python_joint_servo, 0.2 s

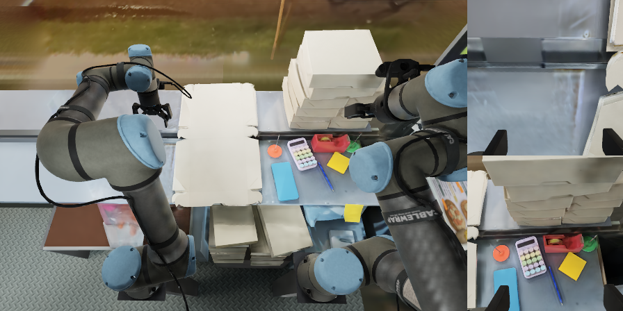R joints -74 -53 -111 -78 82 15, 372 -375 440, 51 -1 -86, -2 -100 0, 88. L joints -77 -113 -88 -87 96 12, 552 323 147, -31 3 -95, 0 -100 -3, 88. Camera -84 -30 1004, 50 3 -87, 1 -100 -2
right.servo_j([-1.287, -0.933, -1.935, -1.357, 1.438, 0.262])
right.gripper.move(0.088)
left.servo_j([-1.347, -1.967, -1.538, -1.527, 1.681, 0.205])
left.gripper.move(0.088)

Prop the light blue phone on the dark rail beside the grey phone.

left.servo_j([-1.445, -1.838, -1.722, -1.387, 1.635, 0.107])
